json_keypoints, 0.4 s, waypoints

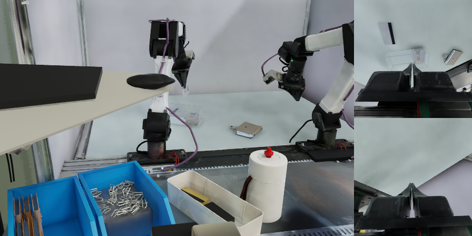R 240 -301 124, 38 -4 -92, 87 -33 37, 0. L 406 144 154, 21 -29 -94, -46 -87 16, 1. Camera -1033 393 534, 93 -14 -35, -15 -99 0
{"right": {"points": [193.8, -295.3, 234.8, 231.0, -297.2, 120.2, 248.3, -303.8, 127.7]}, "left": {"points": [381.2, 178.5, 266.1, 401.5, 135.3, 155.6, 411.1, 153.2, 152.2]}}

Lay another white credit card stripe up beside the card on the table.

{"right": {"points": [193.9, -295.2, 235.0, 231.1, -297.1, 120.5, 248.4, -303.7, 128.0]}, "left": {"points": [416.7, 140.9, 243.5, 451.1, 140.3, 128.1, 460.2, 158.1, 132.5]}}
